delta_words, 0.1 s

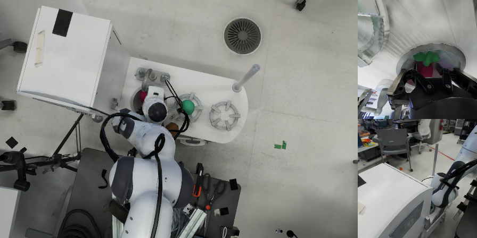R -135 1381 185, -19 96 23, -81 -1 -59, 65. Camera 1351, 0 100 8, 100 0 0

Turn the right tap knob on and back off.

R up 1 near 3 cw 1 open 1
